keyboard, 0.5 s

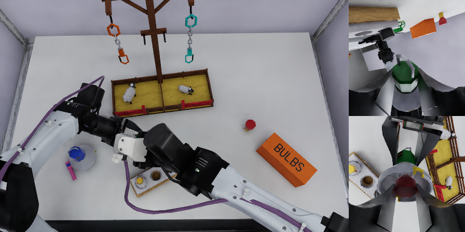R -72 717 201, -61 68 41, 18 -38 91, 32. L -111 771 231, 76 64 -10, 33 -26 91, 36. Camera 899, -2 93 37, 100 2 0

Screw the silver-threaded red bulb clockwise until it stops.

R> d1 w2 k25 e28 j17 x32 L> x36
